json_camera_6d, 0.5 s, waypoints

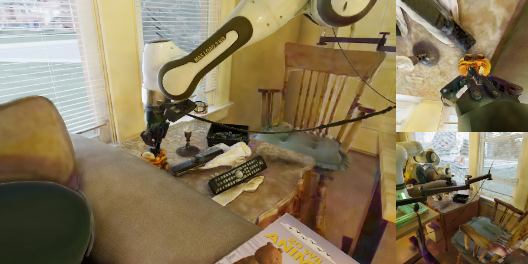R -143 59 825, -10 89 44, -42 36 -83, 14. Camera 458, 1 -92 -40
{"arm": {"position": [-0.143, 0.059, 0.825], "rotation": [0.902, 0.267, -0.341, -0.421, 0.359, -0.833], "gripper": 0.014}}

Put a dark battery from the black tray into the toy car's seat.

{"arm": {"position": [-0.143, 0.059, 0.825], "rotation": [0.901, 0.267, -0.342, -0.422, 0.359, -0.833], "gripper": 0.029}}
